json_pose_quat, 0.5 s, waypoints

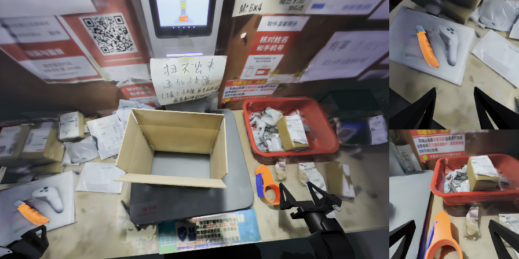R 442 -217 171, 93 3 -36, 2 -100 -4, 99. L 330 600 160, 51 34 -79, 59 -80 4, 52. Camera 393 145 714, 44 -4 -90, -3 -100 3
{"right": {"position": [0.442, -0.217, 0.171], "rotation": [0.021, -0.825, 0.004, -0.564], "gripper": 0.099}, "left": {"position": [0.330, 0.600, 0.160], "rotation": [0.085, -0.895, -0.302, -0.316], "gripper": 0.052}}

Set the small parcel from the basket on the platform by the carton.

{"right": {"position": [0.444, -0.218, 0.173]}, "left": {"position": [0.306, 0.530, 0.203], "rotation": [0.083, -0.900, -0.204, -0.376]}}
